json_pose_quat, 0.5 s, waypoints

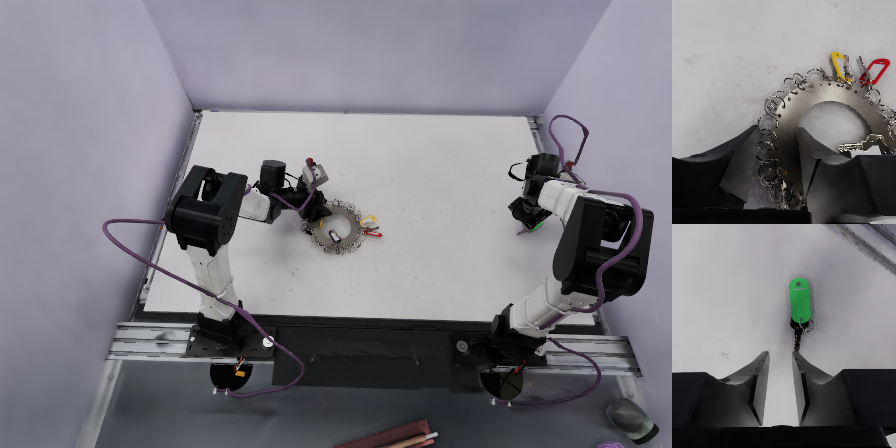R 331 -424 52, 33 -45 -83, -85 -53 -5, 26. L 375 104 34, 37 -83 -42, -89 -44 9, 43. Camera -186 41 880, 51 3 -86, 3 -100 -2
{"right": {"position": [0.331, -0.424, 0.052], "rotation": [0.122, 0.833, -0.468, 0.268], "gripper": 0.026}, "left": {"position": [0.375, 0.104, 0.034], "rotation": [0.316, 0.726, -0.424, 0.439], "gripper": 0.043}}

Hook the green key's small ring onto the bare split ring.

{"right": {"position": [0.321, -0.431, 0.036], "rotation": [0.158, 0.826, -0.476, 0.258], "gripper": 0.025}, "left": {"position": [0.372, 0.108, 0.023], "rotation": [0.306, 0.738, -0.421, 0.429], "gripper": 0.032}}
